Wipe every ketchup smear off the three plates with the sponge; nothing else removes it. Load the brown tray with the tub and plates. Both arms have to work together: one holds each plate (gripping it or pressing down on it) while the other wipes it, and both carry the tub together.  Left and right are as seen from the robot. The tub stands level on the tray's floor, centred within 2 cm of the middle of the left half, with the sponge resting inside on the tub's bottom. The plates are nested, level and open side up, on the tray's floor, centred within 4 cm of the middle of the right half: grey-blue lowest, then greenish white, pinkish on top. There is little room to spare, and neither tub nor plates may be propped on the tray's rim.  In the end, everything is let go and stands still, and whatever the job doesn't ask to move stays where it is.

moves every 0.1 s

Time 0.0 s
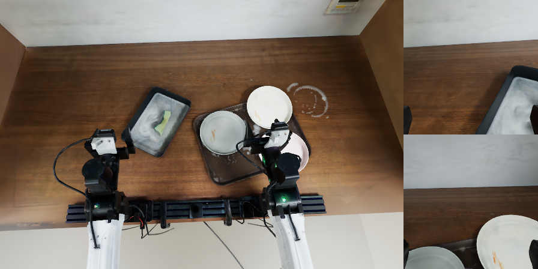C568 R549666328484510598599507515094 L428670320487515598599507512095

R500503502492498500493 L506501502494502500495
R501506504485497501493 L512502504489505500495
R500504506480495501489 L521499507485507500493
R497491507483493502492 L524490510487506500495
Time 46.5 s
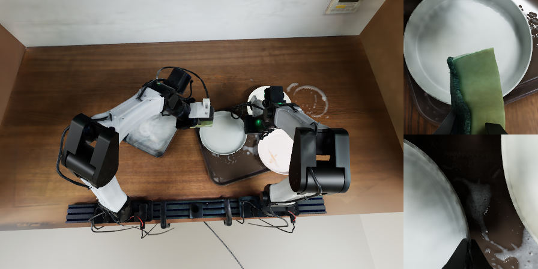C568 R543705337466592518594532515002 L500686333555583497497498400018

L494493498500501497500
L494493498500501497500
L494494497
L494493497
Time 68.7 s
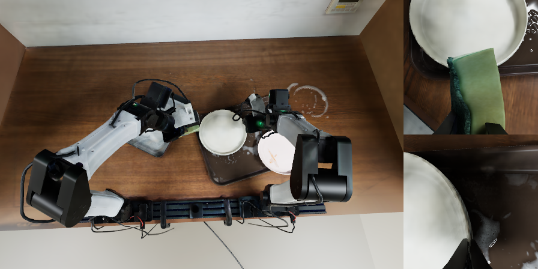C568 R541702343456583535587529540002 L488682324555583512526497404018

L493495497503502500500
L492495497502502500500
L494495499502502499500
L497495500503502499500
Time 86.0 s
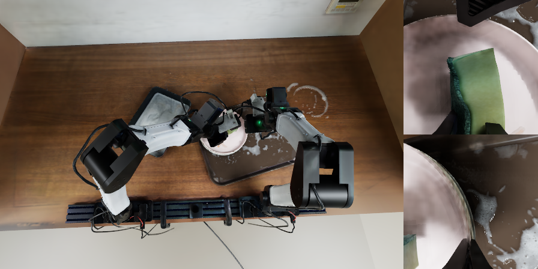C568 R543700339465589529593529524002 L524699330557579523540499408018

L482510522500498503500
L480509525500498503500
L485510517500499504500
L489511509501499504500
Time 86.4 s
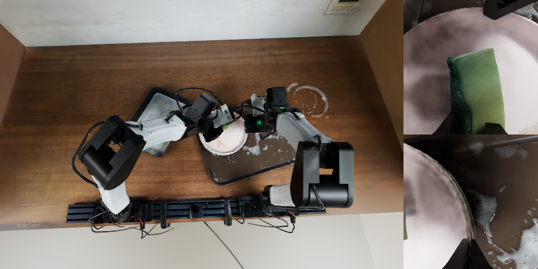C568 R543700339465589529593529524002 L520699334558578524540498409018

L496510499501499504500
L501509490500499504500
L508509482500499504500
L514508474500499504500
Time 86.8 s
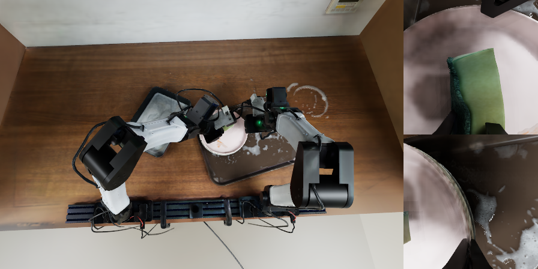C568 R543700339465589529593528525002 L522699333557579525540500409018

L519507469
L518507468498498502500
L511508473497497502500
L505508479497497502500
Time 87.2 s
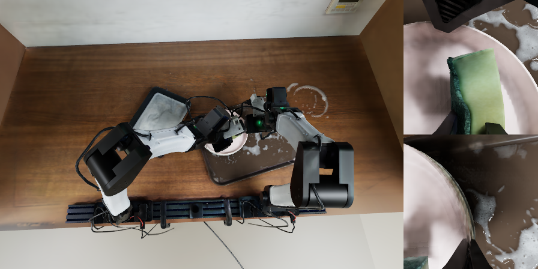C568 R543700339465589529593528525002 L529699325557578525540501408018

L498507489497497502500
L494506497498498502500
L487506506498499502500
L480506514498499502500
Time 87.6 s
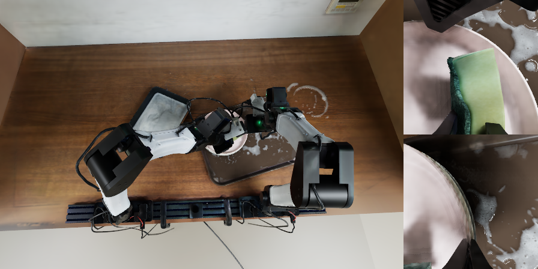C568 R543700339465589529593529524002 L529699325557578524540499408018

L474506521
L469506529500499504500
L469507531501498505500
L471507534503498506500
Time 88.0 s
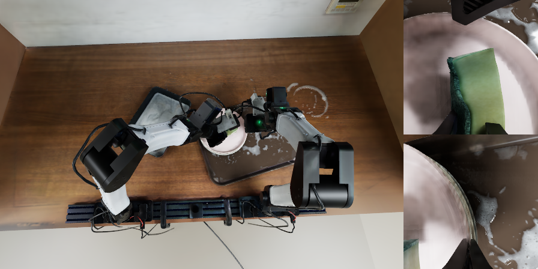C568 R542700339464589529593530523002 L523699330560577521539495408018

L478507527503498506500
L486507521503498506500
L496509510502498505500
L503509503502498505500
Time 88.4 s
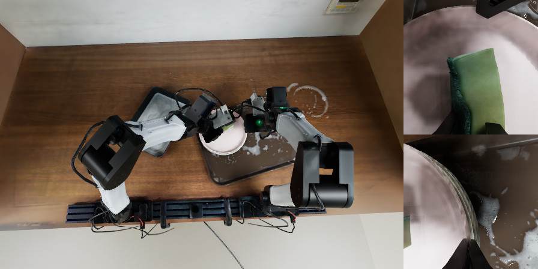C568 R542700339463588529592530524002 L520699333559578522539496408018

R502501500 L510508493502498504500
R502501500 L514508486502498504500
L511498489501498503500
L503489495499497503500
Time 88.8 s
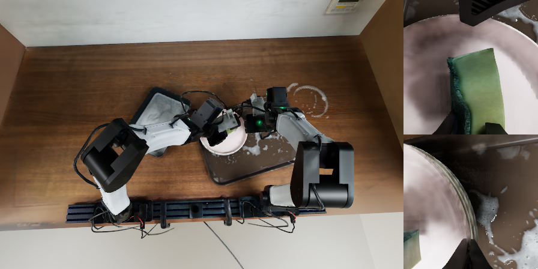C568 R542700339464589529592530525002 L524699330557579523539499408018

L499475500499497503500
L500460503501497501500
L494452503503498499500
R502502500 L486446503505498498500
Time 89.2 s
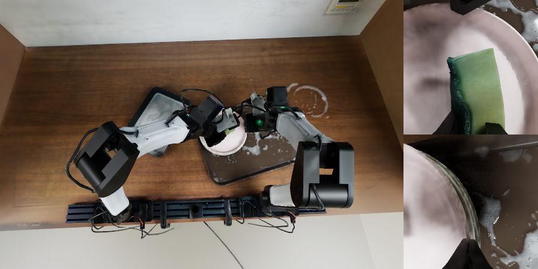C568 R542700339462588529592531525002 L520693326552583518540496408018

R503503499 L477452501506498497500
R503503499 L470460501506498497500
R502503499 L462474497504499499500
R502503499 L456488490
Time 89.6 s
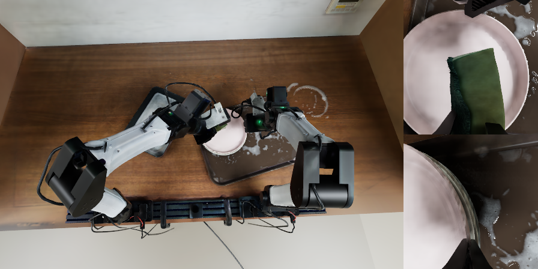C568 R542700339463588529592531525002 L511682325553581523542498409018

R502502499 L457492488501501502500
R502502499 L460492488
R501502499 L473492492
R500502498 L478494493502502500500
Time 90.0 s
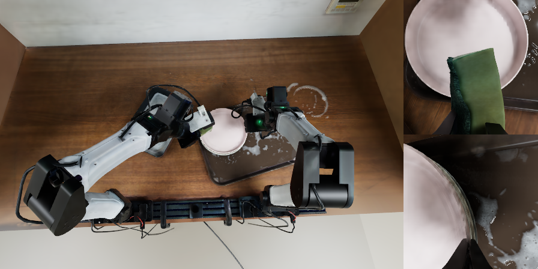C568 R543700339464588529592530524002 L499679321552582523543498410018

R500502498 L479497493
R500502498 L478498493
R500502498 L481497495
R500502498 L484497495
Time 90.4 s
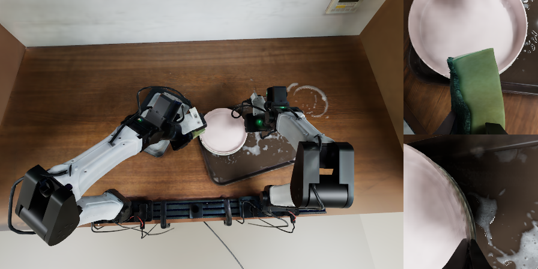C568 R543700339464589530592529524002 L493679319552582523542498409018

R500502498 L487498496
R500502498 L488498496501502501500
R499501498 L489499496
R499502498 L488499496
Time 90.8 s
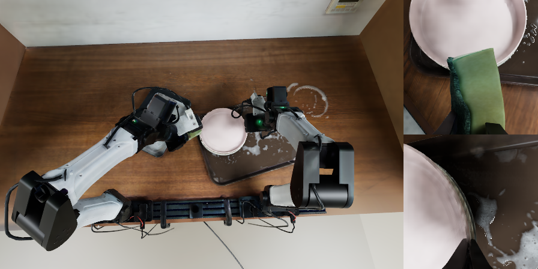C568 R543700339464589530592529524002 L490679318552582523542499409018

R500501498 L488499496
R500501498 L491498498
R500501498 L495498498
R500502498 L496499499
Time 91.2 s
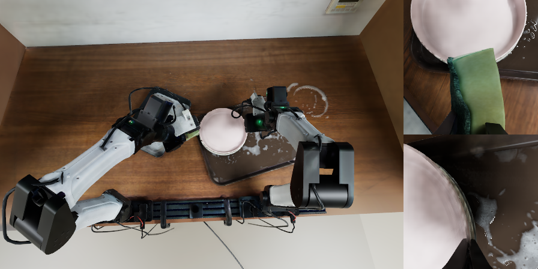C568 R543700339464589529592529524002 L489679318552582523541499409018

L496499499
L496499499
L496499499
L497499499
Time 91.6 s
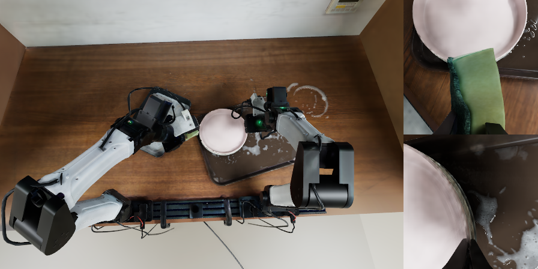C568 R543700339464589529592529524002 L488679318552582523541499409018

hold
hold
hold
hold
hold
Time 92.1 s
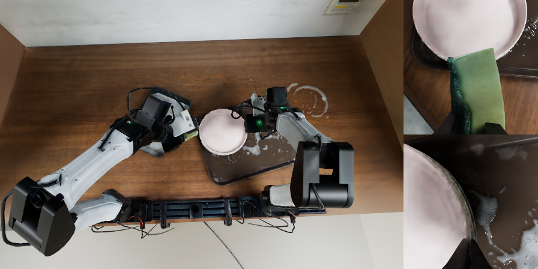C568 R543700339464589529592529524002 L488679317552582523541500409018

R500500500500500500528 L492496508499492500500
R500500500500500500528 L484492515500484500500
R501502499501500495517 L475494525500478500500
R502505499502501489500 L470497531501475500500
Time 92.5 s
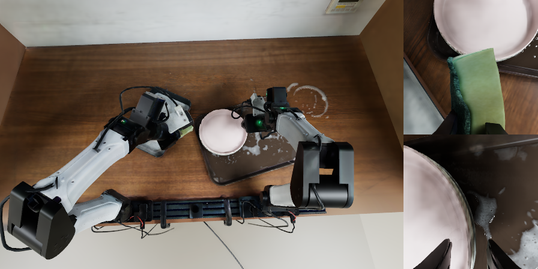C568 R543701339465589530593528525029 L482677321549582529552499415018

R504506498502501488500 L474501528501479501500
R506505498502501486500 L474506528501481501500
R508503500503502485500 L471512528500481501500
R508502500504502485500 L469516529499480501500
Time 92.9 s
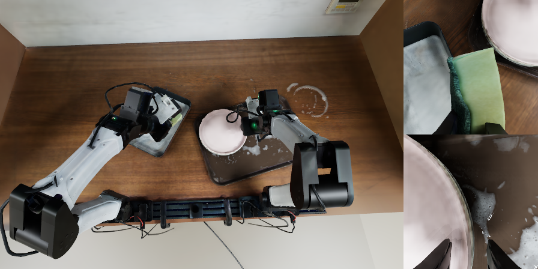C568 R543704338475592530595517526029 L473677330544581540567500426018

R511499501503503489500 L470524527498480502500
R515497502503504492500 L471530526497480502500
R516496503502503495500 L472531523497481502500
R521498502502503496500 L474536521497479501500
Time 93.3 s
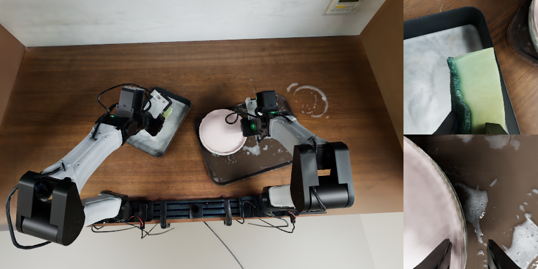C568 R544704338480593531596512525029 L465685338536580548579500439018

R528499502502503497500 L476539519497477501500
R526500501502502496500 L481535513496479501500
R531501500501501496500 L484535508495485502500
R536500500500501496500 L486535508497490502500
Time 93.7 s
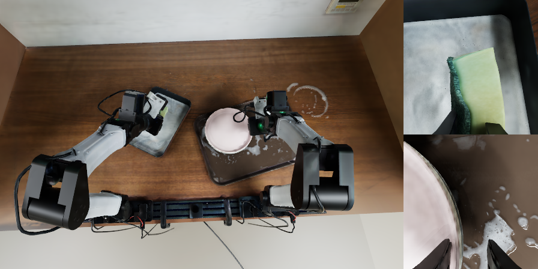C568 R552704339481592534597512521029 L461694342529580552587499451018

R544500500500502496500 L488534506497493502500
R544500500500500496500 L490532502497495502500
R543500502499499497500 L494522502498496502500
R543500504499499497500 L495515502498496502500
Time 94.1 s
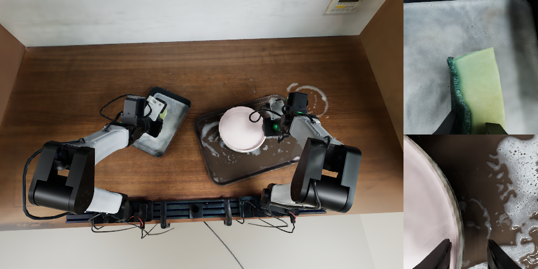C568 R566705338484593534598511516029 L459702343528581552589499454018

R543498507501499497500 L496511502498497502500
R544497506501499497500 L496508502499497502500
R544497506500498497500 L496508502499497502500
R544498506500498497500 L496507502499497502500
